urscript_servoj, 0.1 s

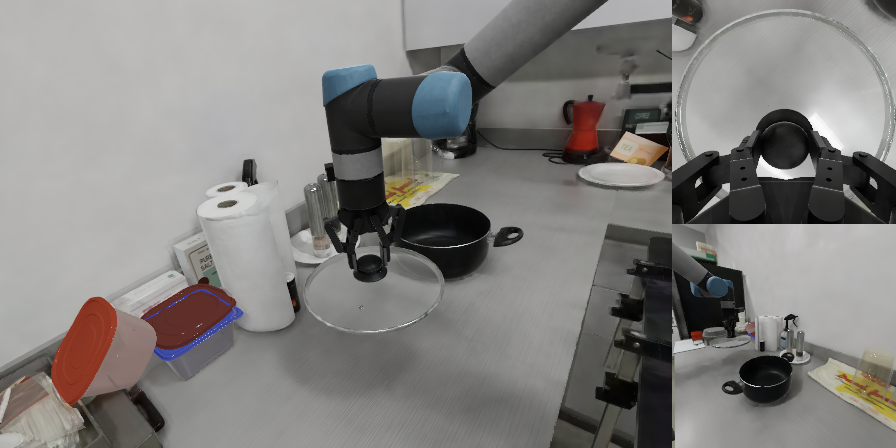R joints -175 -66 103 -127 -90 47, 571 185 204, -1 0 -100, -67 -74 1, 42. Camera 256 592 531, 61 -66 -44, -77 -63 -13
servoj([-3.0521, -1.1443, 1.7965, -2.2155, -1.5731, 0.8268])
rq_move(128)

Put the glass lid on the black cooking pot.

servoj([-3.0746, -1.1424, 1.7934, -2.2164, -1.5736, 0.8046])
rq_move(248)
